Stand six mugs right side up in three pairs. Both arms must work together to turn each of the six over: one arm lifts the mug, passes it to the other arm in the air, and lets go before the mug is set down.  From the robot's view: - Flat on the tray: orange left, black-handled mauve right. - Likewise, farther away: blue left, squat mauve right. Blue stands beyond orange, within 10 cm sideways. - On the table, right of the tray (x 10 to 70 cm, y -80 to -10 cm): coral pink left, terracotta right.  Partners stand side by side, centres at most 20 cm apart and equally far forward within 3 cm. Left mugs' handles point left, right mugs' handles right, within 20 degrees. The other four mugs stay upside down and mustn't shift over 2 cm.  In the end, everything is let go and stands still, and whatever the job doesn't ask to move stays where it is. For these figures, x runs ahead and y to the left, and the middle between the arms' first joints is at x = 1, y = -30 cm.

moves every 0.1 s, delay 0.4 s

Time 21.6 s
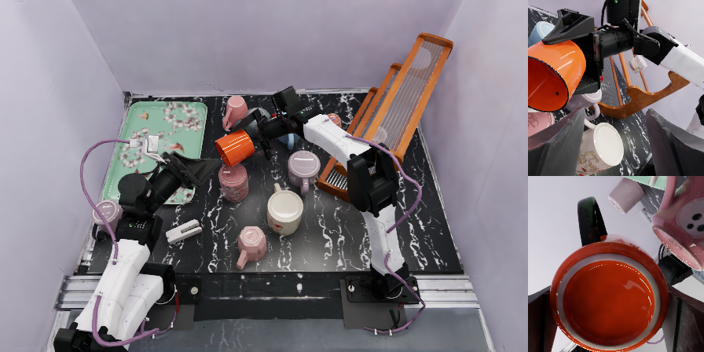C559 R478690385412547492542569441086 L467665360563491577547426452058

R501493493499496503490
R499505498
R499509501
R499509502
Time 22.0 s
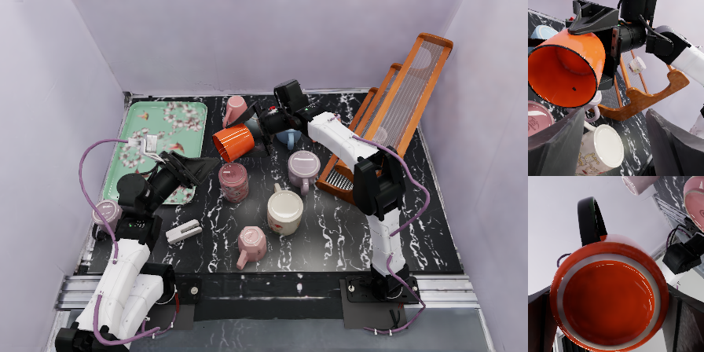C559 R478677381408539490538576447086 L467665360564490577547426451058

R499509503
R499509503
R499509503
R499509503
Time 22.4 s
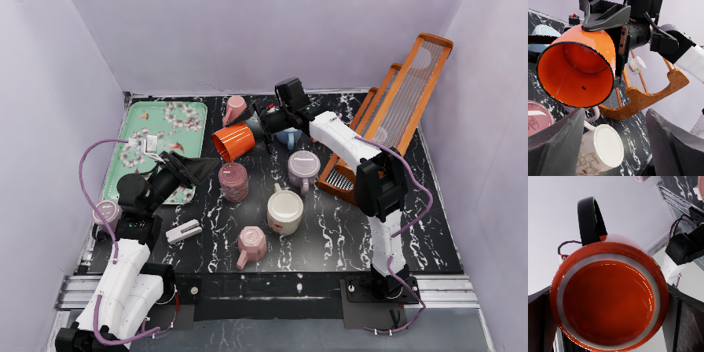C559 R479676380408537488537577448086 L467665360564490576547426451058

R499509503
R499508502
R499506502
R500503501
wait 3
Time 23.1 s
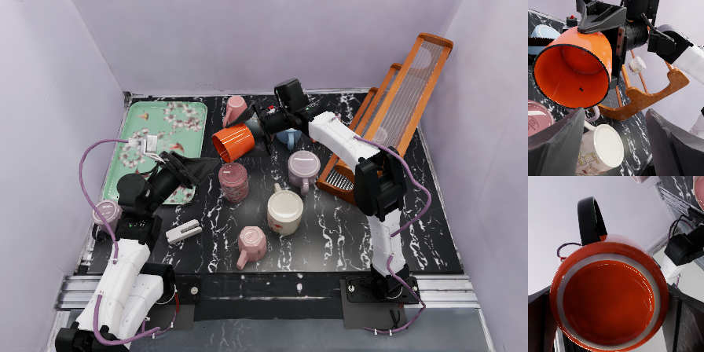C559 R478678380408537487538575447086 L467665360564490576547426451058

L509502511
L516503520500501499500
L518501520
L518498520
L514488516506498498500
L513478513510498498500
